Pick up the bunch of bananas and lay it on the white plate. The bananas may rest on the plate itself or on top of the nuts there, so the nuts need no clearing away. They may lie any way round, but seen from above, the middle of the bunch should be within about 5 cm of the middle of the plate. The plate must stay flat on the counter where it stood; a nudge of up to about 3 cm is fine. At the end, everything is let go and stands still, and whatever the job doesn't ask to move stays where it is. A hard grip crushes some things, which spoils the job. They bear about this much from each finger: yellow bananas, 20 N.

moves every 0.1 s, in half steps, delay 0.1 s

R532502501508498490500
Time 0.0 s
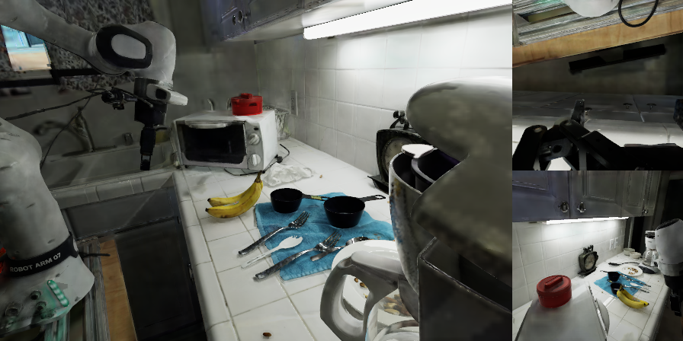C522 R423561415478594474464517592083e348459363

R562504500514494481500
R574504500517494479500
R586504492520492475500
R593504489523490473500
R586504489520490472500
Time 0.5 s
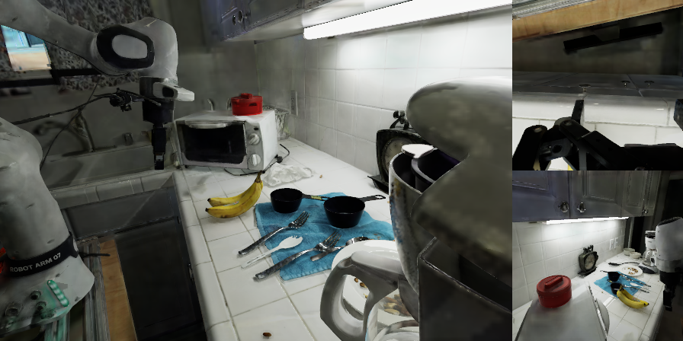C522 R433562417488598482464513592083e348459363

R588504488522488471500
R592502490523488469500
R582502490520488472500
R586502489522490471500
R584502490520490472500
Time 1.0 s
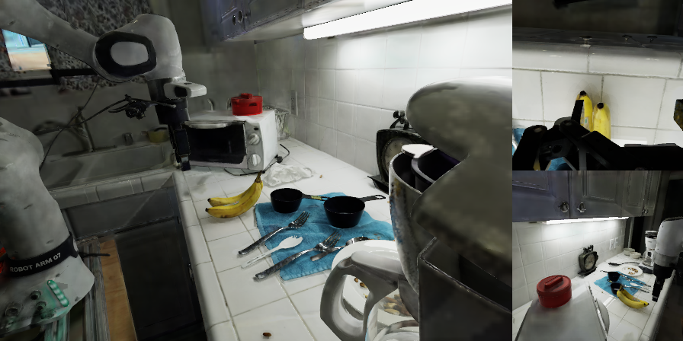C522 R450563417505600495461506592083e348459362

R582502490520490472500
R558502491513492480500
R549504492510492482500
R546504494507492486500
R544504495507492486500
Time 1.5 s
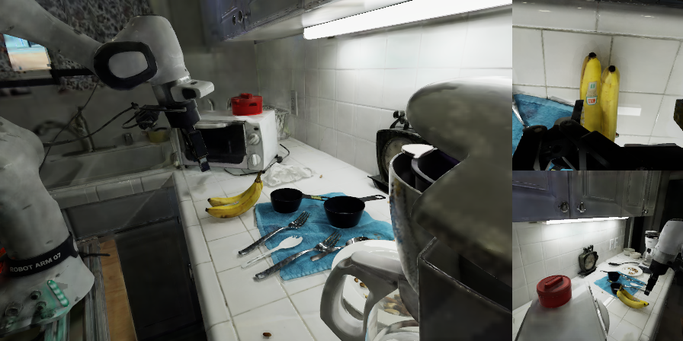C522 R461563416518598506458502591083e349459362

R541504493506494487500
R536504493507494488500
R533504493505494490500
R531502492505494490500
R529502493505494490500
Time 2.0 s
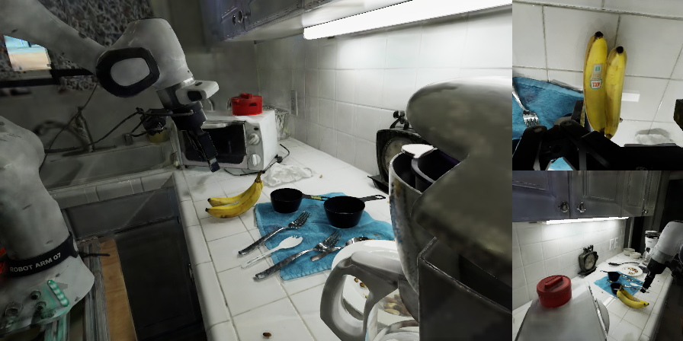C522 R467563416523597511456500590083e352458362

R527502494503494491500
R521502496503496493500
R514502496501496494500
R511502498
R508500497
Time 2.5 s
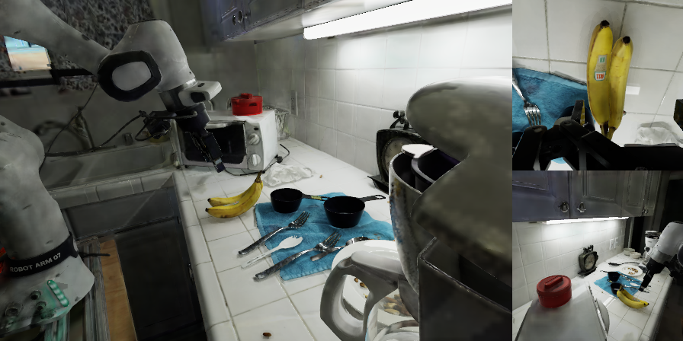C522 R470563416526596513456500590083e353458362

R508500497
R508500497
R507502496
R504502495
R502502496
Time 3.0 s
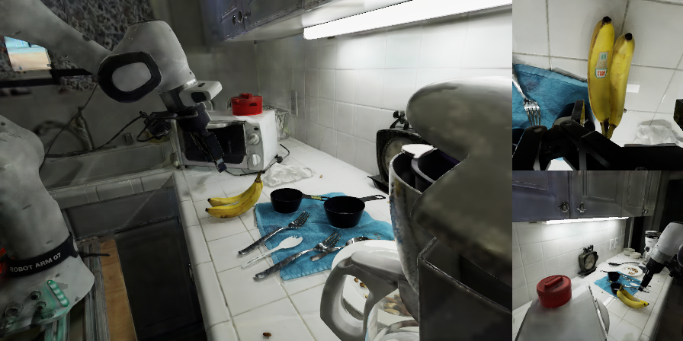C522 R471563416527595514455500589083e353458362

hold
hold
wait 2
R507528500500502500500
R516558502500504500500
R518574502
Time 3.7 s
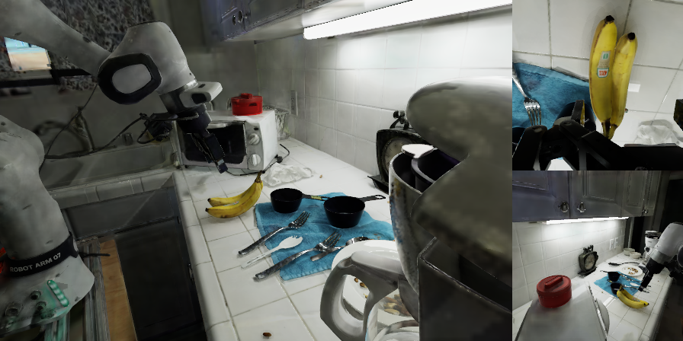C522 R472565416528595514454501589083e355457363

R523592502499506503500
R528596503499508503500
R528590503499508503500
R528586506499508503500
R525576510499508503500
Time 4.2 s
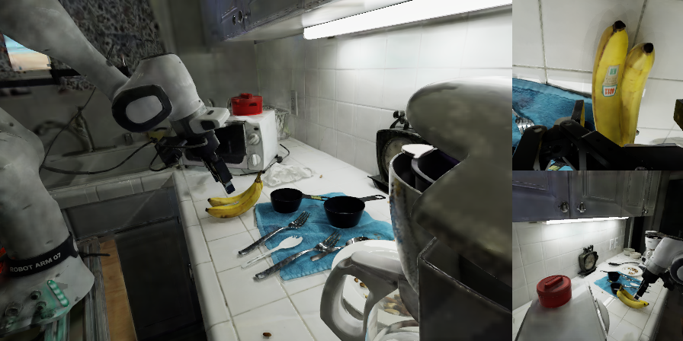C522 R475580416529595513455501589083e368454369

R524566511501506502500
R524554511502506503500
R523542514502506503500
R520528516502506503500
R518522517
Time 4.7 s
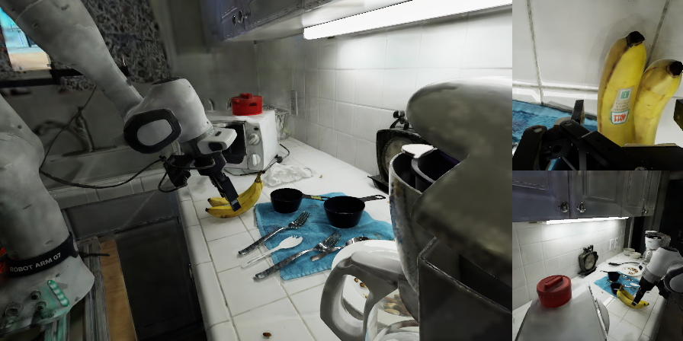C522 R477591415529595512457501590083e381454376

R515518516
R514518517
R513518516
R513520516
R512516514
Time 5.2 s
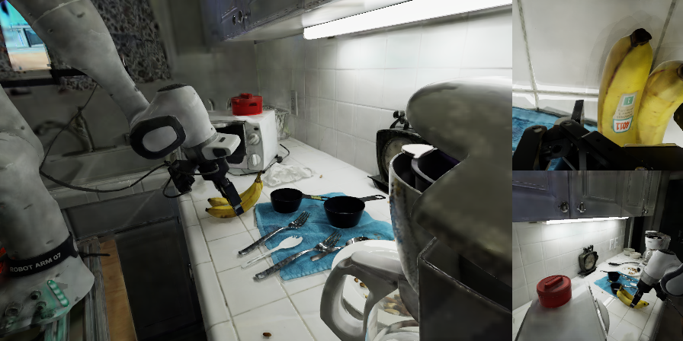C522 R479595416528595512458501591083e387454379

R512512514
R509506513
R509502513
R508498512
R506498513
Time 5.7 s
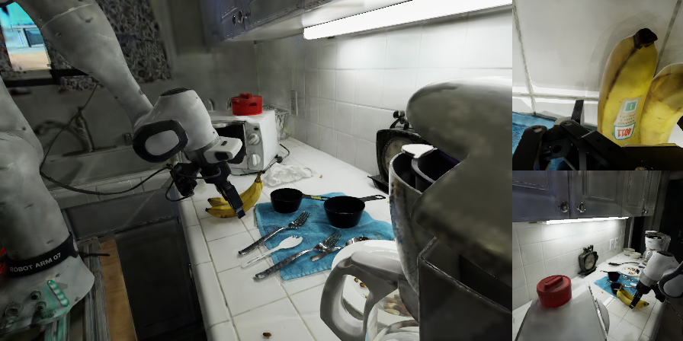C522 R480597416528595512458501591083e389455380

R504498509
R502500506
hold
hold
hold
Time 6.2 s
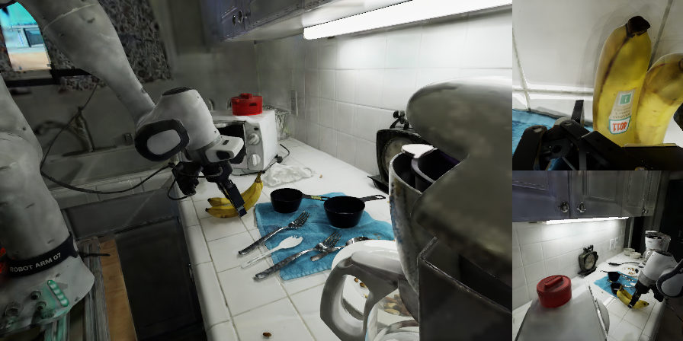C522 R480596418528595513458500591083e390455381

hold
hold
R497500499500498500482
R497500499500498500482
R497500499500500500483
R497500499500500500493
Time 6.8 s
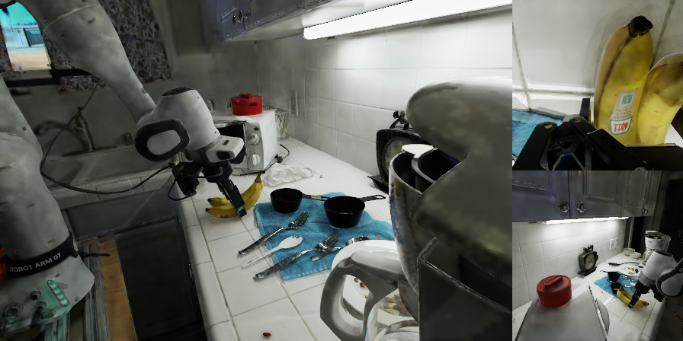C522 R481596418528595513458500591068e390455381

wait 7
R497492499
R497484499
R497462499
R499442498
R506410494
R515384490
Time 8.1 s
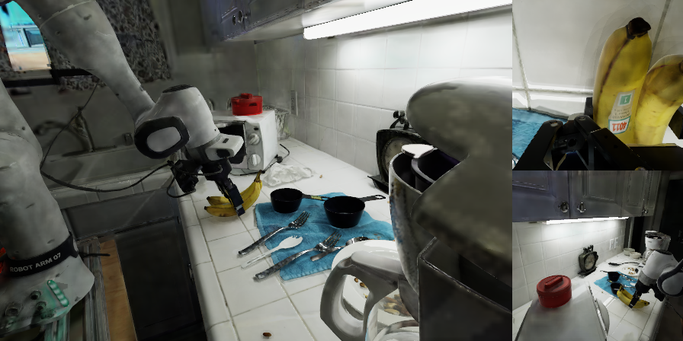C522 R479595418526596512457500590065e387455379

R529370479
R539366468
R534398471
R525432476
R515462486
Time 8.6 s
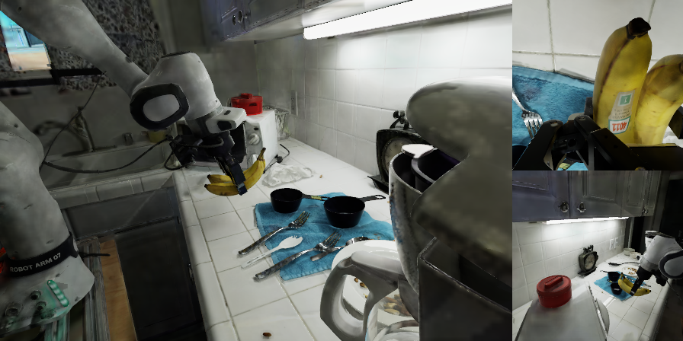C522 R483578415527595513459499591065e375454372

R511478491
R510482493
R513482494
R511482495
R509484496
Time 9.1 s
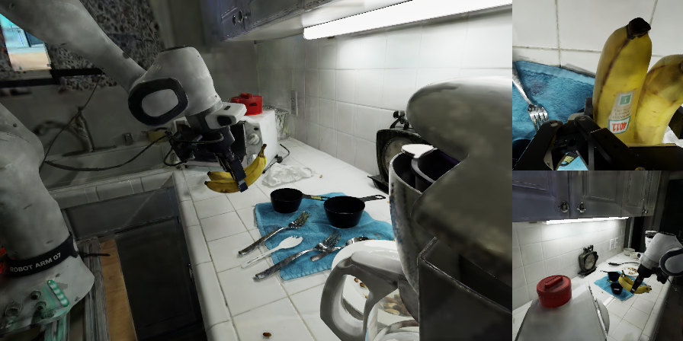C522 R484576414527595513458500591065e373454371

R504488499
R501494502
hold
hold
hold
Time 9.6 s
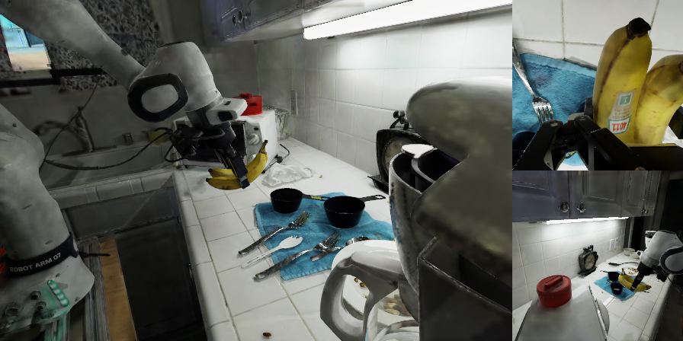C522 R485574413528595513458500591065e372454370

hold
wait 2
R515504483500506500500
R531504468500510500500
R552504447500514500500
R567506435500518500500
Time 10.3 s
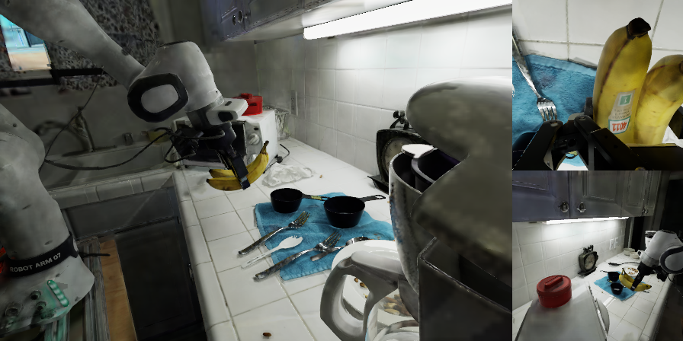C522 R486573411529595512460500592065e373454371

R577506431501518502500
R580510429501520502500
R581510430501520502500
R579512434501520502500
R580512436501518502500
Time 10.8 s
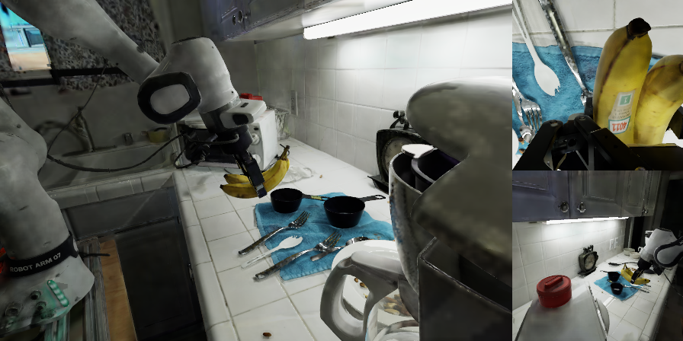C522 R497573397530595508471501596065e379454372

R582510435501518502500
R582510435501518502500
R581510433501520502500
R582512432501520502500
R581512433501520502500
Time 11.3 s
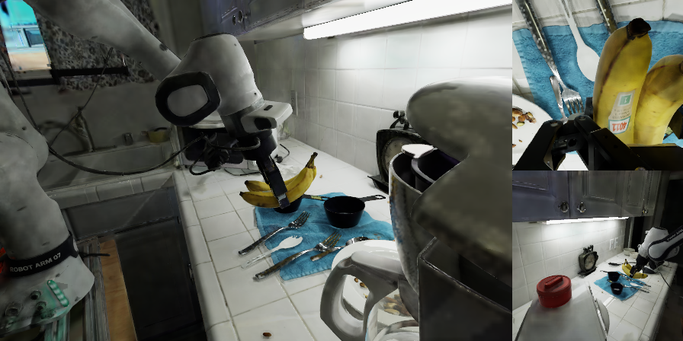C522 R510573385531595505483501599065e389455374

R582512432501520502500
R582512432501520502500
R582512432501518502500
R582512432501518502500
R583512429500518500500
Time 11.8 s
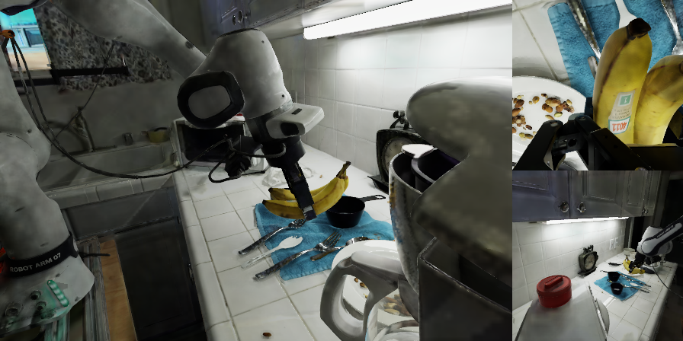C522 R522574372531595501495500600065e399457376

R583512429500520500500
R583514429500518500500
R586514430501516502500
R584514431501512502500
R586520430500508500500
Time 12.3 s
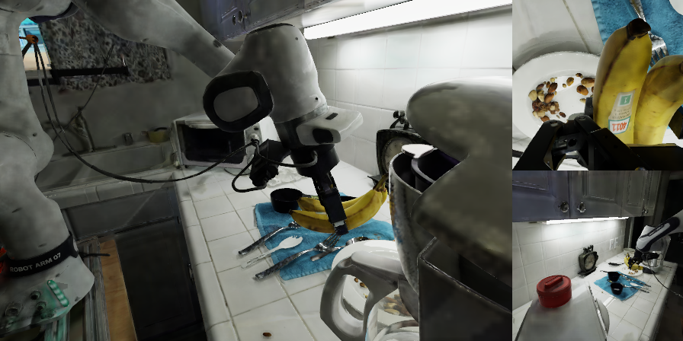C522 R534574358531595498506500600065e410462377

R586528430
R582534435
R570552450
R557562467
R546566482
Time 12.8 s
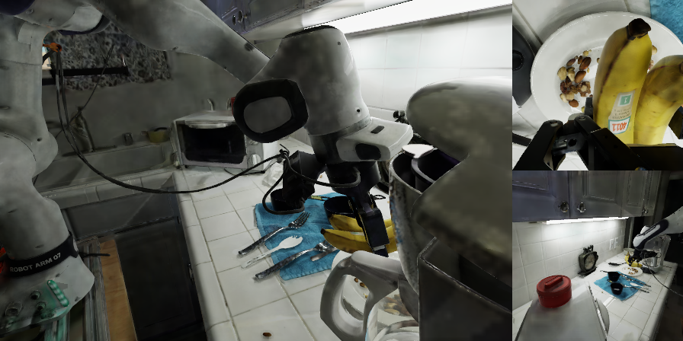C522 R545578346531595496509501600065e421468376

R538560489
R533548493
R531536492
R526528492
R523526495
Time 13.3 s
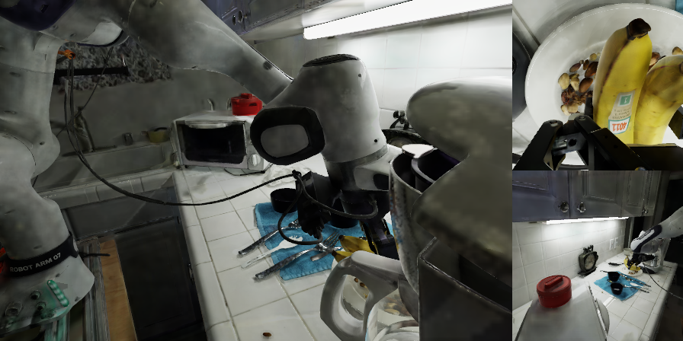C522 R548587343528596497509500600065e428474375

R521526499
R519526500
R519528500
R518524498
R518518498
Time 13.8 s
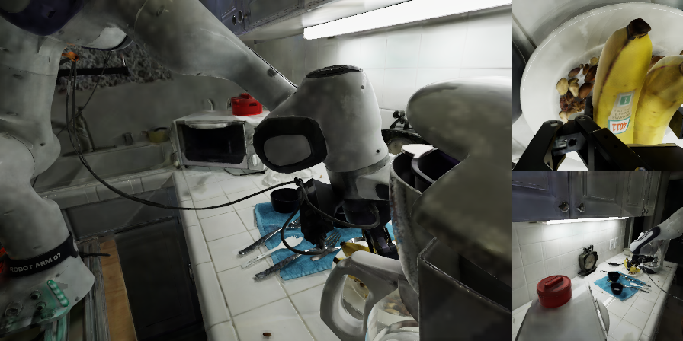C522 R549591343528596497509500600065e430475375

R517512496
R517508496498500494500
R516506499498500494500
R516508499
R513508498
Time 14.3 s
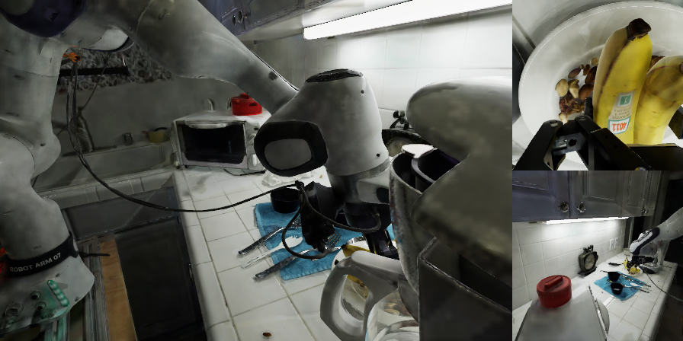C522 R549591343529596497509500600065e431476375

R509508499
R504504499
hold
hold
R499496503
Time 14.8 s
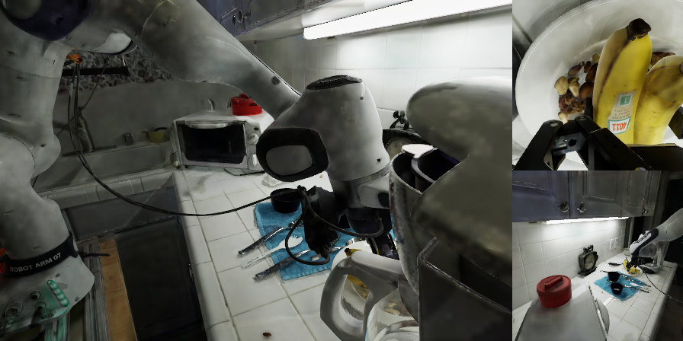C522 R551593343531595497509501600065e432477375

R498498504
R497498502
R497498502
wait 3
R497498499
R497498499
R497498499501502502518
R497498499501502502518
R496498501501502502516
R496502501501502502508
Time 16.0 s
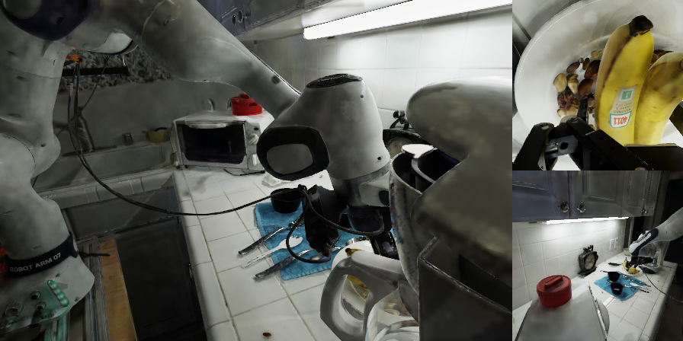C522 R552592343531595496509501600079e432477375

R494506502
R492508503
R492508503
R494508502
R494506502
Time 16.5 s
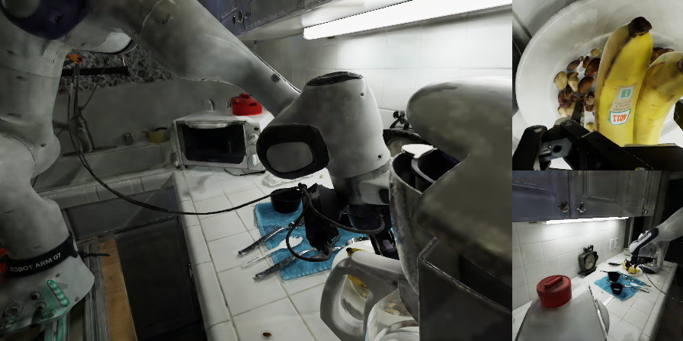C522 R551592343531595497509501600083e432477375

R496506501
R497504499
R493482500
R488458500
R475420502
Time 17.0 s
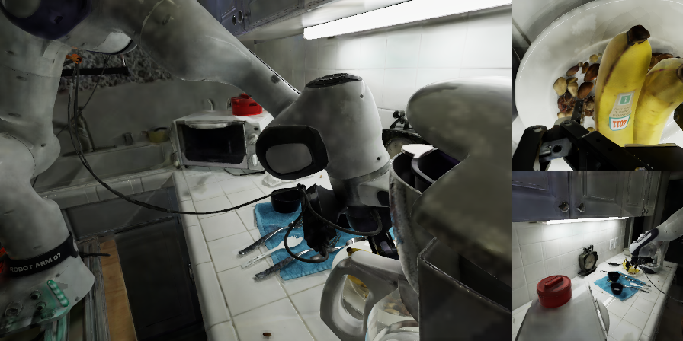C522 R551592343530595497510500600083e431476376

R463386505
R450362504
R442352507
R448392505
R462438503
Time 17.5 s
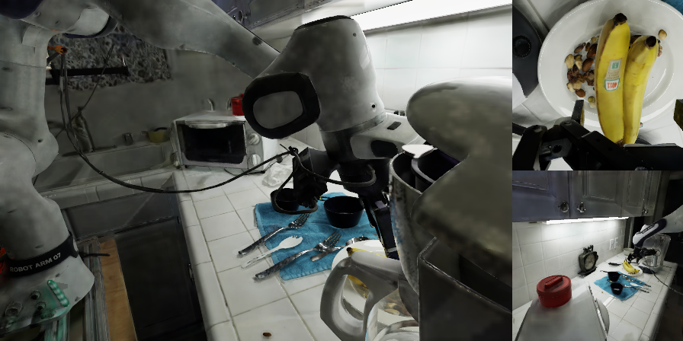C522 R547573343531595497510500599083e422469376

R475478502
R484502498
R493506497
R497502495
R499496496
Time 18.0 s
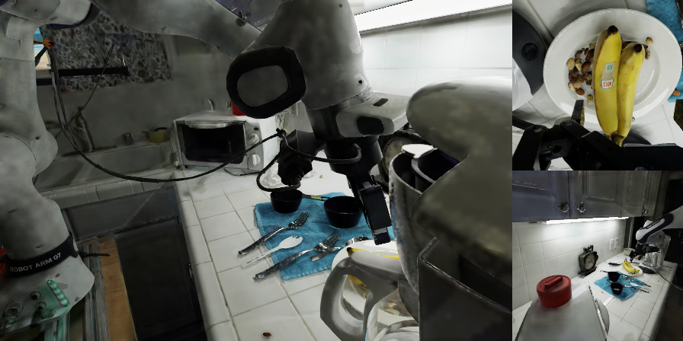C522 R543568344530595498510499599083e416465375

R502494496
R503494498
R503494498
R504496499
R504496499
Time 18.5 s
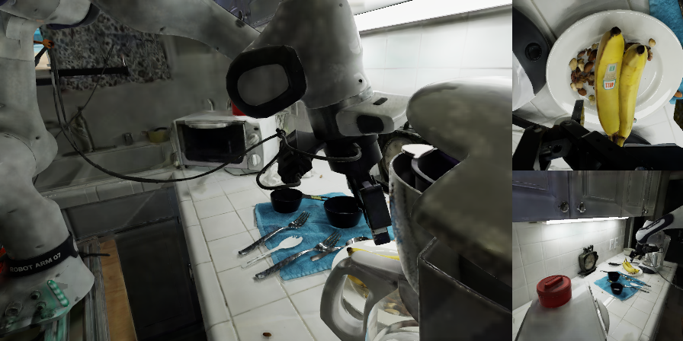C522 R542568344530595497509500600083e416465375

hold
hold
hold
hold
hold
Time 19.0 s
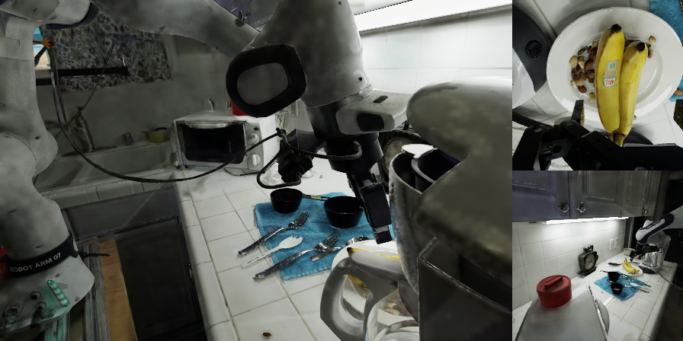C522 R543567344530595497510500600083e416465375

hold
hold
hold
hold
hold
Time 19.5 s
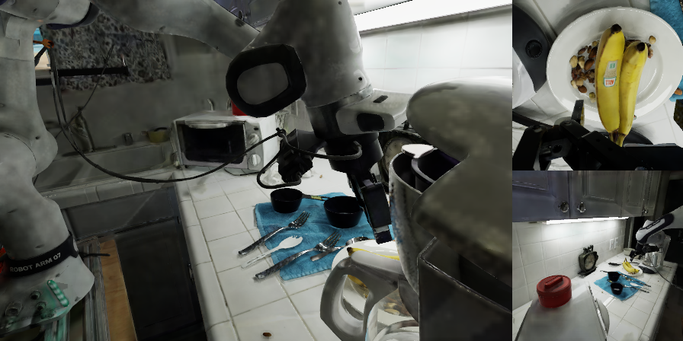C522 R543567344530595497510500600083e416465375

hold
hold
hold
hold
hold
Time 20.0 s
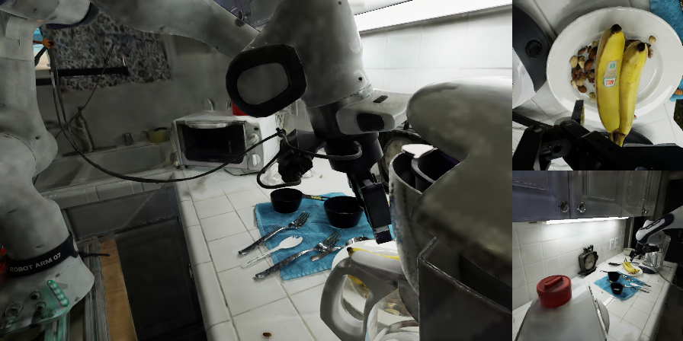C522 R543567344530595497510500600083e416465375

done
